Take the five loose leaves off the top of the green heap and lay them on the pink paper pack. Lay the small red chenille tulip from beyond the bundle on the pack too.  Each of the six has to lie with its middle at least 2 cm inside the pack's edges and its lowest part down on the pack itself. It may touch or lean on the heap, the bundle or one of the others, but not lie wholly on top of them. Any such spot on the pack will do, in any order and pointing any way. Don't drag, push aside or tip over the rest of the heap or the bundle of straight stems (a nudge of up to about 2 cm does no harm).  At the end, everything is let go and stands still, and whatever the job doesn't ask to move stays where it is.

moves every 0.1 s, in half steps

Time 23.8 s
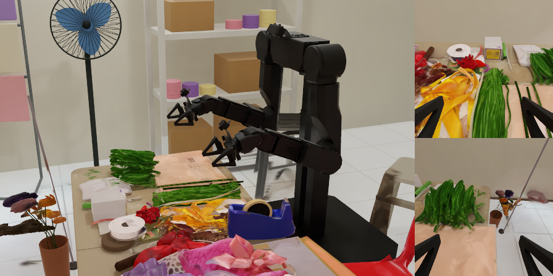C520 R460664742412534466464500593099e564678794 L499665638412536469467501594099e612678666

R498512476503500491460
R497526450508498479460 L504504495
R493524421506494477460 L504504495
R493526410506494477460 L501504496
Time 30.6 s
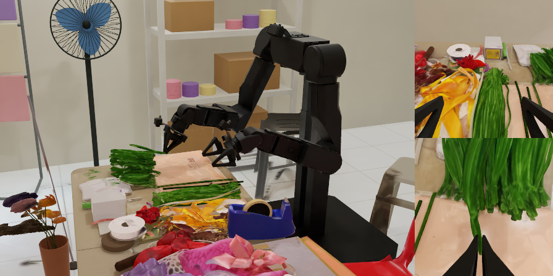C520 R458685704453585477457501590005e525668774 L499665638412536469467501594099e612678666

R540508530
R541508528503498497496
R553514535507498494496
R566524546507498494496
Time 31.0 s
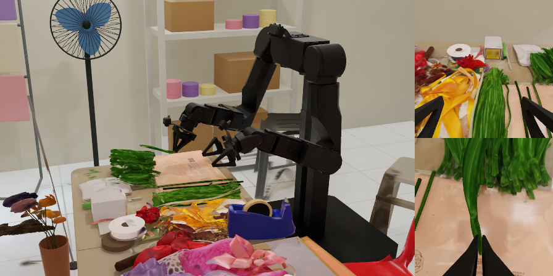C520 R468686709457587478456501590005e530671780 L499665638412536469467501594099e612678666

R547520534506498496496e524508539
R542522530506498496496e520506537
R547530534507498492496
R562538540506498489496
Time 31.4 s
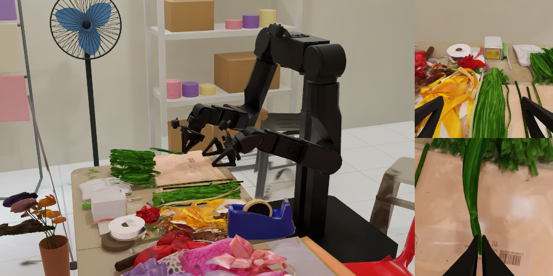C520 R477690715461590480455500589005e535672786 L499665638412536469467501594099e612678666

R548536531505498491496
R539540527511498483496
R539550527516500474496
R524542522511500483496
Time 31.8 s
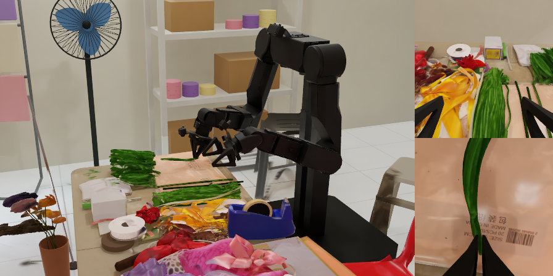C520 R487697719474595484453502588005e537672790 L499665638412536469467501594099e612678666

R507542522516498487496e436466536
R505542515513502481496
R491534520517496495522
R492524516507500498522
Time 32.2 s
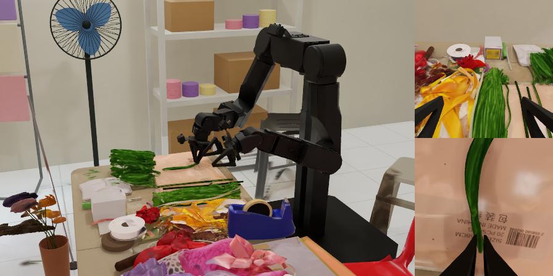C520 R487703721482598490453501588016e526667795 L499665638412536469467501594099e612678666

R500514506503500499517e482488508
R502510505e476484508
R492488510505500504500
R483464506502504507500
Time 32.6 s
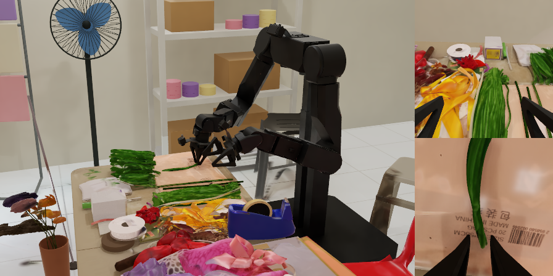C520 R489703721484598491454501589025e522663796 L499665638412536469467501594099e612678666

R478432496498504512500
R469404493494502515500
R435396487496500522500
R427410473495502519500e420422479
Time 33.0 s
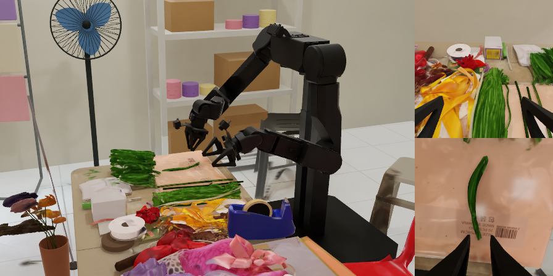C520 R482688720475596488458500591025e506650797 L499665638412536469467501594099e612678666

R435448468495502513500e445446471
R430470470498504512500
R432486477499508508500
R432488471497506508500
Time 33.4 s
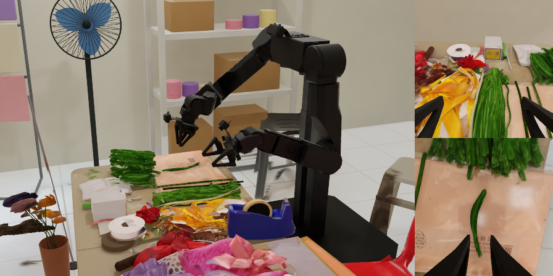C520 R471680714468594486459499591025e498643792 L499665638412536469467501594099e612678666

R424480468495506507500e469464467
R419478472497510508500e465456468
R415474477500508513500
R430488470499506508500
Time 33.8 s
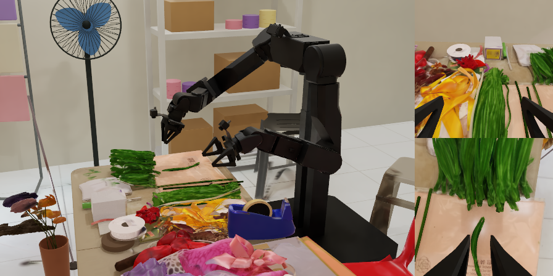C520 R456675708461591484461499592025e492636786 L499665638412536469467501594099e612678666

R432490471498508506500
R425492472495508507500
R424492476495508507500e487478465
R440504484497508503500e490482469
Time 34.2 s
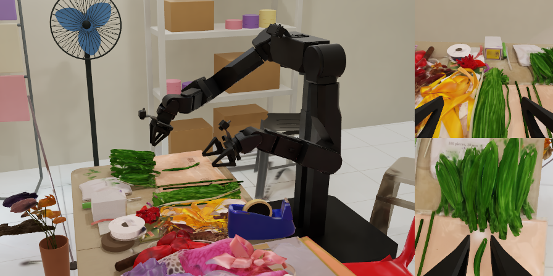C520 R443675701457589483463500593025e490634779 L499665638412536469467501594099e612678666

R448502490500506504500
R472506494
R481512493
R481514493
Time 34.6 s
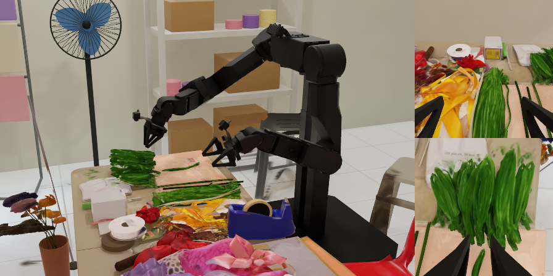C520 R438677700456588484464499593025e490632776 L499665638412536469467501594099e612678666

R481516495
R482512496
R484510496
R484510496
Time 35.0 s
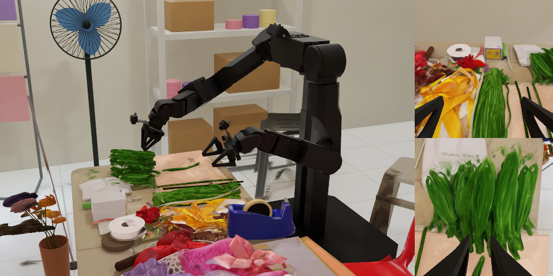C520 R436680699456588484464499593025e490633774 L499665638412536469467501594099e612678666

R485510494
R485510494
R490506498
R494500500
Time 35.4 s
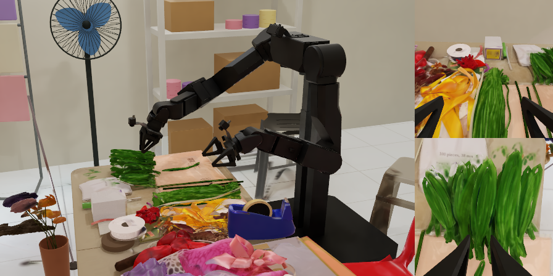C520 R435681699456588484464499593025e490633772 L499665638412536469467501594099e612678666

R494498498
R494498498
R494498498
R494498498
R496498499
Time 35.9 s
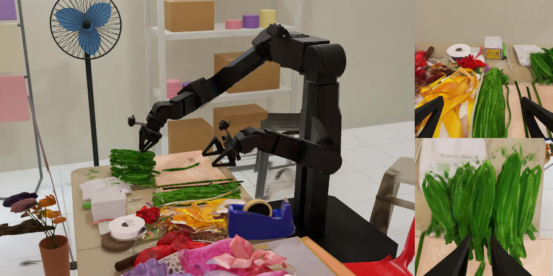C520 R434681699456588484465499594025e490633772 L499665638412536469467501594099e612678666

hold
hold
hold
R494506498
R489512496500502500500
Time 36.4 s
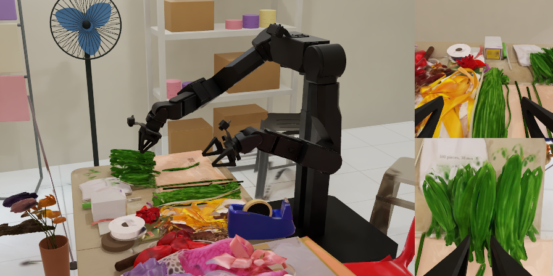C520 R433682698456588484465500594025e490633772 L499665638412536469467501594099e612678666

R490514498
R492514499
R493510502
R495508502
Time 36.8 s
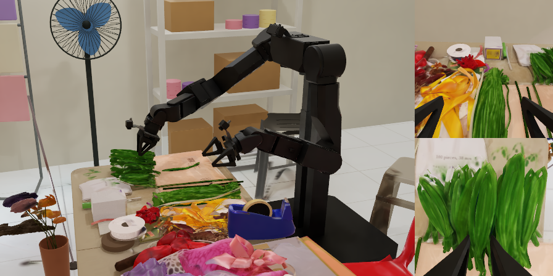C520 R432684698456588484466499594025e491633770 L499665638412536469467501594099e612678666

R497504501500502500475
R500502500500500500475
R501500498500500500488
R500500500500500500487
R500500500500500500487
R497494501
R496486499
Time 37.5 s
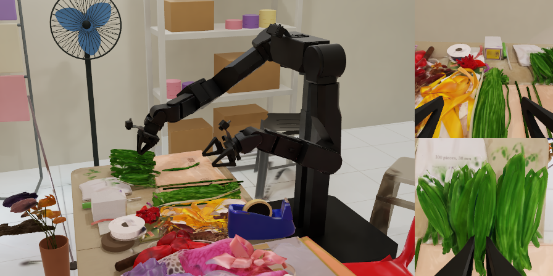C520 R431684698456588485466499594013e490633769 L499665638412536469467501594099e612678666

R492474497
R491464497
R496456500
R501452503
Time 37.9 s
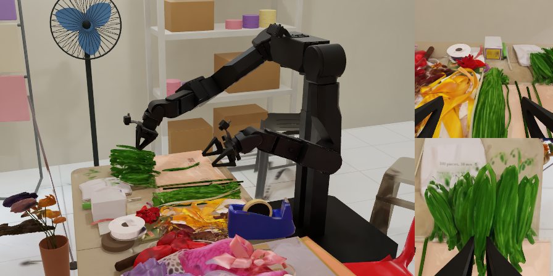C520 R431678697457589484467500594013e489630769 L499665638412536469467501594099e612678666

R502466501
R495484507
R496500511
R498502512
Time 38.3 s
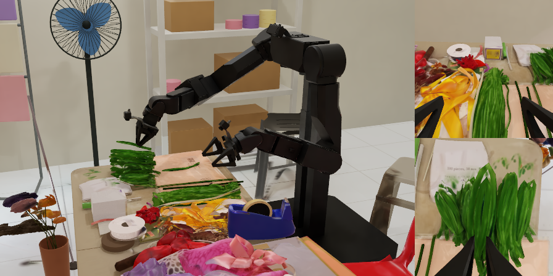C520 R431675696457588483466501594013e488629769 L499665638412536469467501594099e612678666

R496502511
R498502510
R500502504
hold
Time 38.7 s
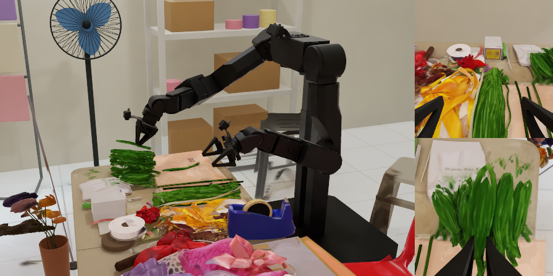C520 R431675697456588484466501594013e488629771 L499665638412536469467501594099e612678666

hold
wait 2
R521504512501500498490
R540506523501498496490
R559508532502494494490
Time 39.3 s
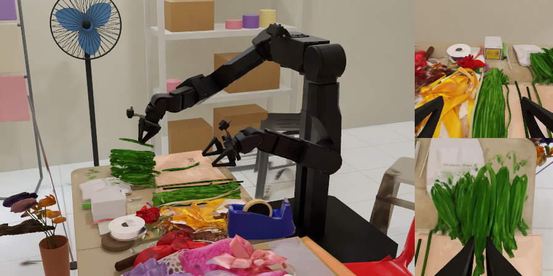C520 R435674700457589485466500594013e488630774 L499665638412536469467501594099e612678666

R570516536503494492490
R572512531502494494490
R573510529500494494490
R573512527501492492490
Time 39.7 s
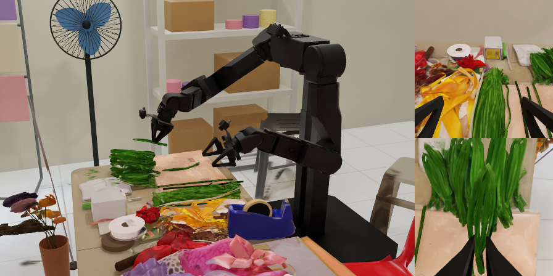C520 R447676708462591486464500593013e490633784 L499665638412536469467501594099e612678666

R571514533503494492490
R546510519501496496490
R547516517500494496490e501494526
R557524525501496492490e502494530
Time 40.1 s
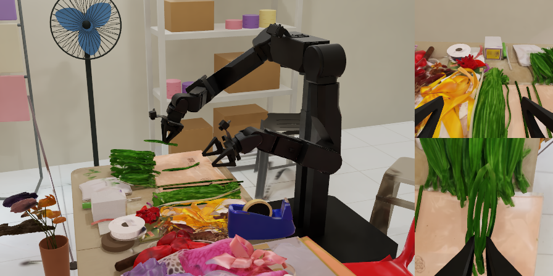C520 R458679713465593486463500593013e492634790 L499665638412536469467501594099e612678666

R565528539505494491490
R539514521502496494490
R546534515503494491490
R548546520503496486490
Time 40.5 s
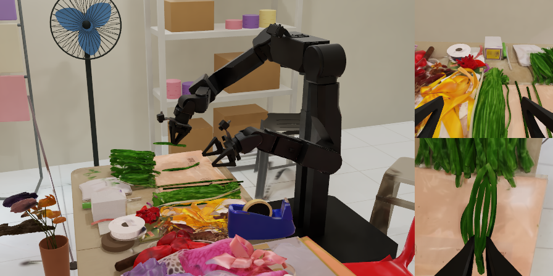C520 R465683718469594487460500592013e493634795 L499665638412536469467501594099e612678666

R557560531506498483490e513512522
R538542525504500489490e503498514
R524540515505498491490
R528554510506500485490
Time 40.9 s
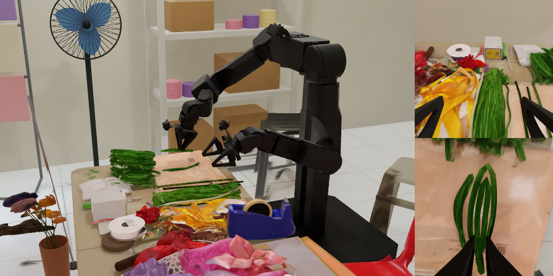C520 R472691722476597490459500591013e494636798 L499665638412536469467501594099e612678666

R531568515507500481490
R524570515508502484490 L484508496508494496460
R513556511507502488490 L469516491514488492460
R509538499503502491514 L449522488519484490460
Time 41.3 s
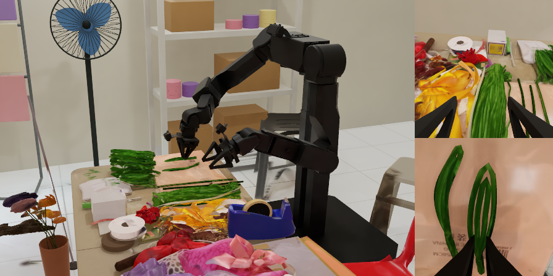C520 R475701726484599494459499591014e497639798 L497669637416543466461497592056e608678668

R508526495500502494513 L439518486522484491476
R510514491498502495511 L440522484522484491491
R509508493 L445528482521482489500
R505486491498502499500e489486494 L444530484521482489500
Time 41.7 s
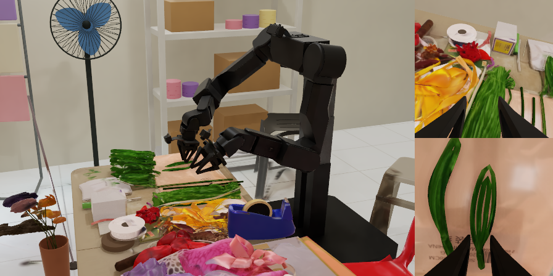C520 R476703726486599495460499592024e497639798 L486673633424554463450487585040e592678670

R502464490e482476496 L442528485523482489500e423484489
R489436483495498507500 L449524488521484490500e435482478
R472420483494500511500 L456518492514492490500
R471420487494500511500 L462520493512492490500
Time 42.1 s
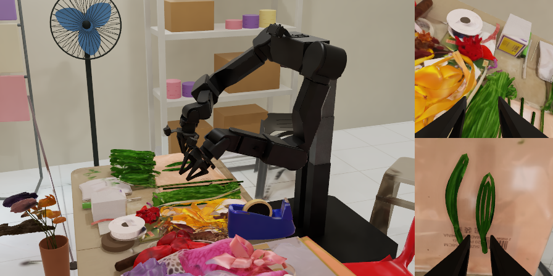C520 R475695724484599494461500592024e494635797 L479677630432563463440481578040e581675668

R480448491495500507500 L475512493508494495500
R471460485495500507513e478464490 L470510500510494495500
R454460481497502508513e475458482 L470514493513490494500e462482482
R434444476498504510508 L460514492515488493500e452476474
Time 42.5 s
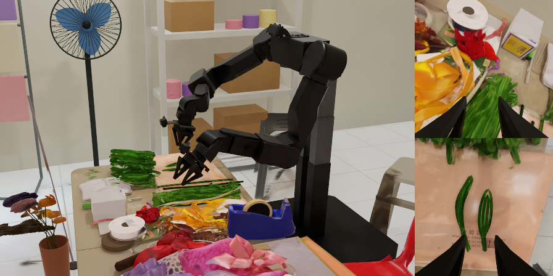C520 R468684722478597491461500592036e490628796 L473681629438570464433477570040e573673667

R451462482497504508500 L470504495507496494500
R453480476496504505500 L474508490507496494500
R444482467496502505500 L473516488511490493500
R427476460493506506500 L464518487514488492500
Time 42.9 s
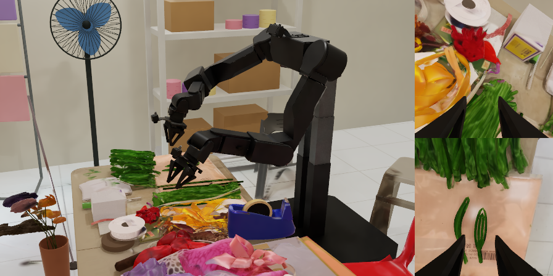C520 R461681719475596492461498592037e488625794 L469684627443574465429477567040e567670664

R443474470494506504500 L470506495510494495500e465476479
R444478473495506502500e487478472 L470510502512494496500e468476478
R439480469494504504500e486478467 L471516492509492493500
R422472463497504509500 L466516483512490491500
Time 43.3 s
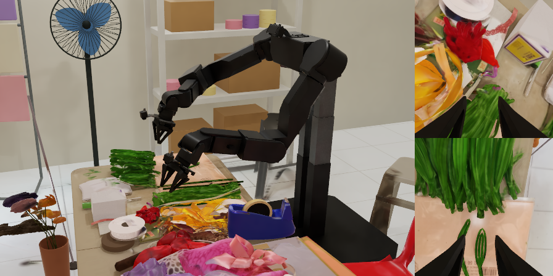C520 R447677714469594489463498593037e485621788 L463687626449580469423474559040e559665662

R448482473497504503500 L472504490508494495500
R448490474495506502500 L474514490508494496500
R440492472494506504500 L472528494508494496500
R438490471495508502500 L470532495508496495500e466470481
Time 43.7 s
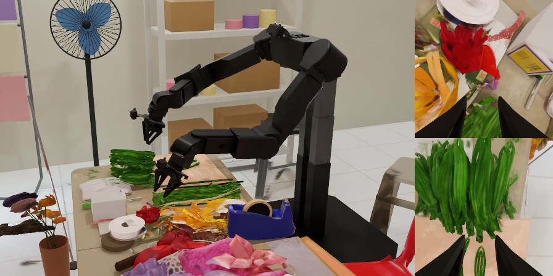C520 R437676710466593489464498593037e484619783 L458691623452583470420473554040e553660660

R447488470495504502500 L470520500508498496500e469470480
R468490482496504500500 L486508493
R478504490496506499500 L492508486
R481512487 L490510486
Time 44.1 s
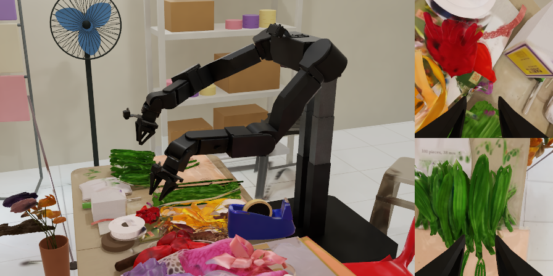C520 R430676708463592489465498594037e483618778 L455694624453584472420473553040e549657658

R485516484 L490510488
R491514484 L488502487
R490512486 L492502486
R492512486 L494504487
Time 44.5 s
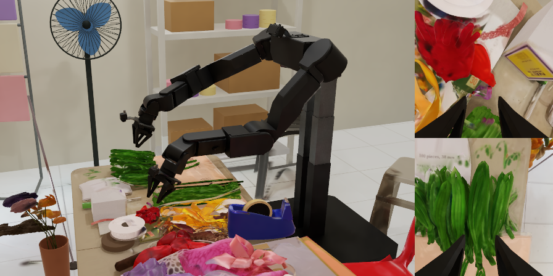C520 R428678707463592489465498594037e484619775 L453696623453584472420474554040e547655657

R492512486 L494504487e494486481
R493512485 L492504486e493484478
R496510488 L494498481
R500506489 L495494490
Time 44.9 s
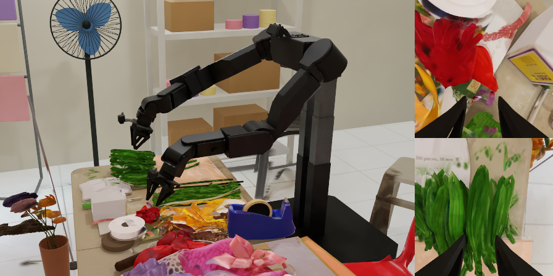C520 R426680707463592489466497594037e484619774 L452698622454584472419473553040e547654655

R502502488 L496492494
R505502487 L498494495
R505500487 L498494495
R505502487 L496494494
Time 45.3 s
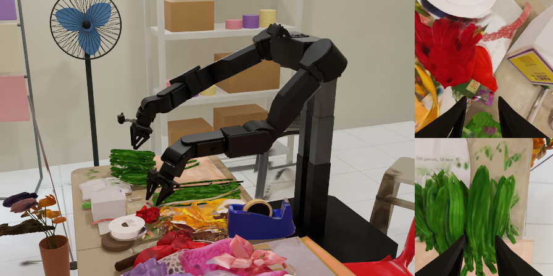C520 R426680706463592488466498594037e484619773 L452698622454584472419473553040e547653655

R503502491 L498494495
R503502497 L498494495
L499496497
hold
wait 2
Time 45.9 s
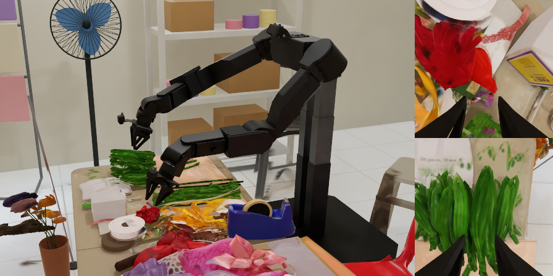C520 R426680705464592487466500594037e484619773 L452697621454584472419473553040e546653655

hold
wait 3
R499508502 L487506495501498503500
R497514501 L475512493500496504500
R497520501 L479522494
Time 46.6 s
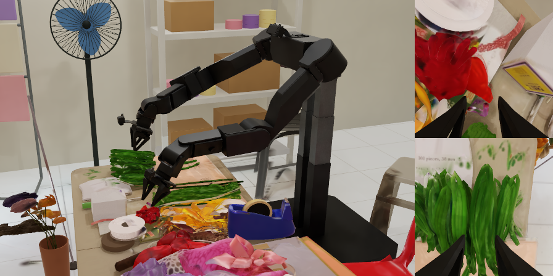C520 R426682705464592487466500594037e484620773 L448697619451582469420471552040e544650654

R496518499 L489532502
R498514493 L498540506504500495500
R496510492 L501538509504500495500
R498510495 L499526508506500496500
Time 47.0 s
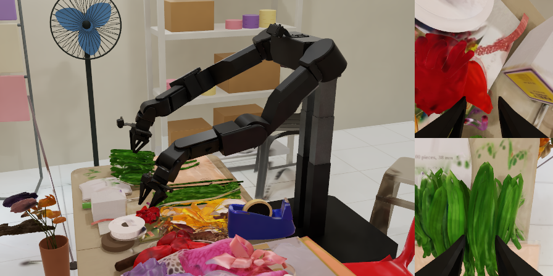C520 R425684705464592487466500594037e485621771 L446700618451582469420472552040e541647653

R497508497 L499520508
R499506497500500500473 L504516506503500497460
R501502496500500500473 L508516507503500497460
R501500496500500500484 L508516507503500499476
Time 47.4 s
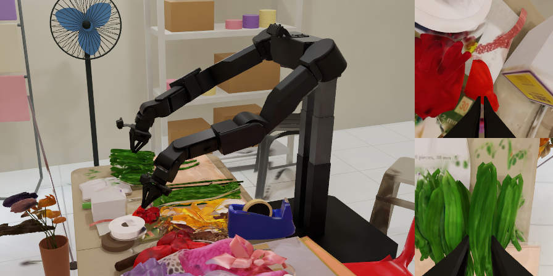C520 R425685705464592488466500594026e485621771 L445701618451582470420471552002e539645652

R501500496500500500485 L507516505
R502500494500498500485 L507512505
R502500494 L505510504
L503508503
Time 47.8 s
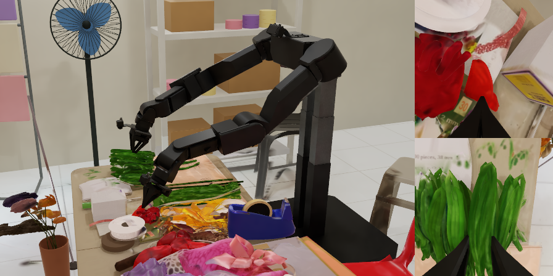C520 R425685705464592487466500594026e485621771 L445701618451582471420471552000e539645652

R498494499 L502500505
R496486500 L502494507
R492474499 L500480511
R488462498 L499466515
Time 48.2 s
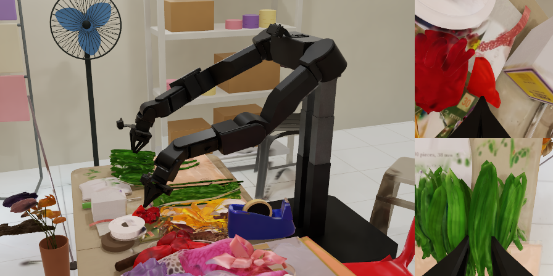C520 R425685705466593488466500594026e485621771 L447700618453584472418471550000e540646652

R490450498 L496450518
R492438499 L492440527496502505500e509512505
R494452498 L487452523496504505500e504506501
R489470507 L488474510494506504500
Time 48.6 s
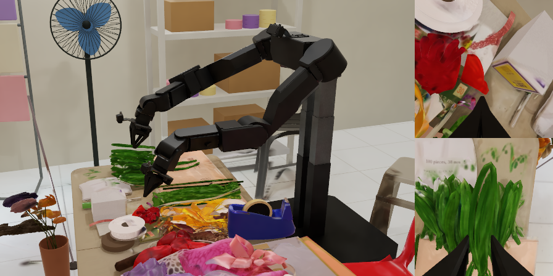C520 R426678703466593487466501594026e484618771 L446692622453583471419471551000e541648653

R490486511 L497494501
R490488509 L499496504
R490488509 L499496502
R491488507 L497496501
